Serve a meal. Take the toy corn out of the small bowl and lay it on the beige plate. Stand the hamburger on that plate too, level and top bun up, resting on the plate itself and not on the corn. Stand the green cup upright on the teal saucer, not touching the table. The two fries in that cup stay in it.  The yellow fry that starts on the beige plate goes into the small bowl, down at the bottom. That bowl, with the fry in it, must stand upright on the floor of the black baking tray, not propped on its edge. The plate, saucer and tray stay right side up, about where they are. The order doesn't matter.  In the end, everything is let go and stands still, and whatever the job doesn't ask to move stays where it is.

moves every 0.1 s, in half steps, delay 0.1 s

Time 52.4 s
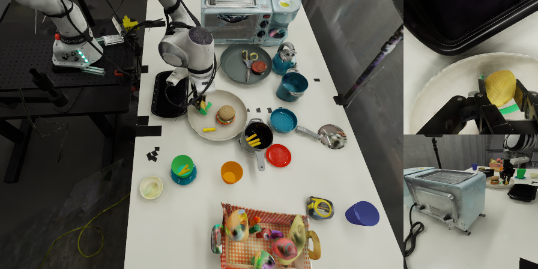C563 R499702389500600500551500586037e420559425

R522512483
R524510484
R521510485
R520510487
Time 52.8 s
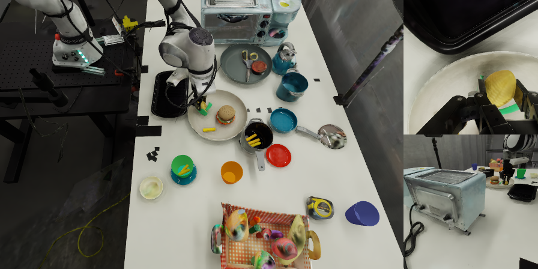C563 R500703388500600500551500586037e420559425

R512510491
R508506495
hold
hold
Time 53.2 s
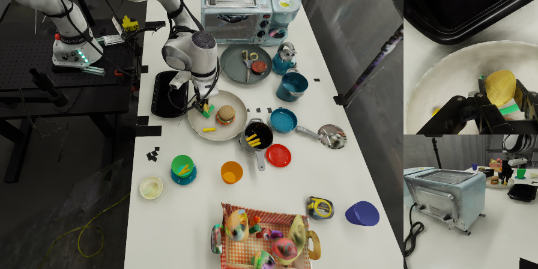C563 R502704387501600500551500586037e422562424

R494496501
R493494503
R493496503
R493494503
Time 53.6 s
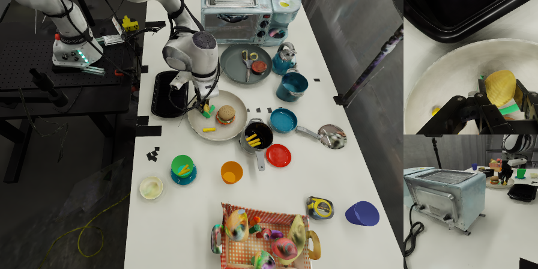C563 R503705387501600500551500586037e422562424

R493494503
R496494502
R496494502
R497494501
R497496501
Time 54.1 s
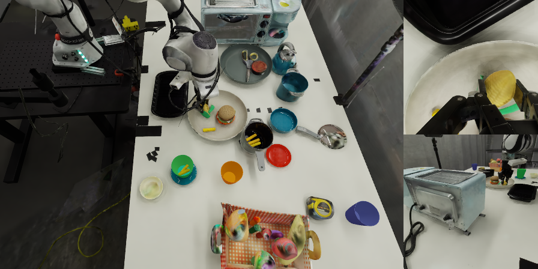C563 R502704387500600500550500586037e422562424

R496496502
R496498502
R496500502
R496502502
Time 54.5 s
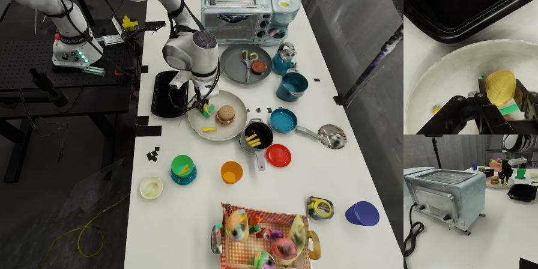C563 R502704387500600500550500586037e422561424

R496502502
R496502502
hold
hold
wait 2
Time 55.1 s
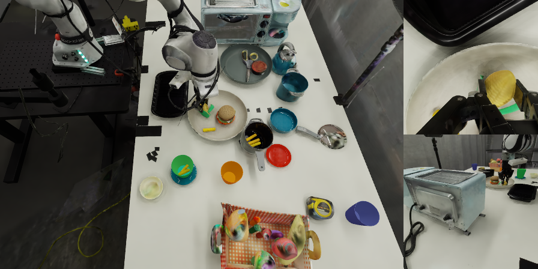C563 R502704387500600500550500586037e422561424

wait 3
R504504500
R509510501
R511512502
R511516502
R511516502500500500517
R511516502500500500517
R512490500500500500517
R511464497500500500510
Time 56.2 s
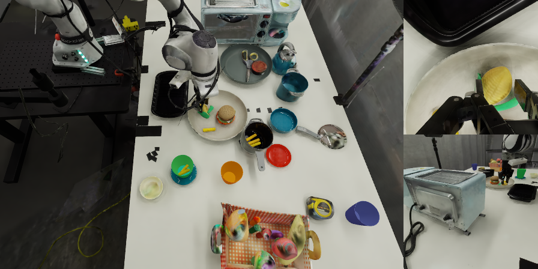C563 R502704387500600500550500586048e422561425

R512446484500494500500
R512434472500486500500
R514444459502472501491
R514460447503460502492
